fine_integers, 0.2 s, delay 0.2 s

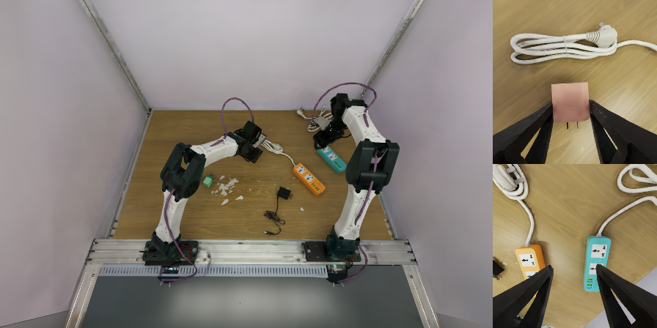R 432 -314 114, 11 9 -99, 56 -83 -1, 58. L 425 -12 45, 39 -30 -87, -62 -78 -1, 44. Camera -114 17 849, 51 0 -86, 1 -100 0
43178,-31430,11391,-29461,-9004,-2094,5836,42517,-1229,4476,27307,-9515,7266,4357

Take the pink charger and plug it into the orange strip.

40541,-25802,14302,-28015,-8464,-1984,5820,41274,-2229,9645,24688,-10376,10442,3024
